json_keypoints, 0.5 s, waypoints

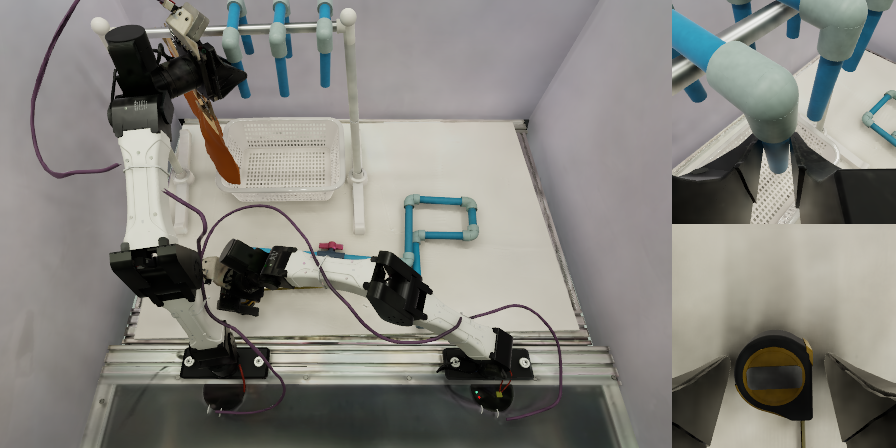R 160 286 21, -2 62 -79, 100 2 -2, 78. L 468 244 458, 69 -72 -11, -72 -69 2, 21. Camera -164 49 967, 49 0 -87, 0 -100 0
{"right": {"points": [163.1, 211.4, 115.0, 110.9, 284.6, 21.5, 209.4, 286.6, 19.9]}, "left": {"points": [385.5, 329.7, 471.1, 453.6, 229.6, 458.8, 482.7, 257.7, 458.0]}}

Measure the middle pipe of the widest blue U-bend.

{"right": {"points": [161.7, 210.7, 114.4, 131.1, 285.2, 20.8, 189.2, 286.0, 20.5]}, "left": {"points": [391.3, 331.6, 470.8, 467.0, 238.7, 458.6, 481.3, 252.6, 458.3]}}
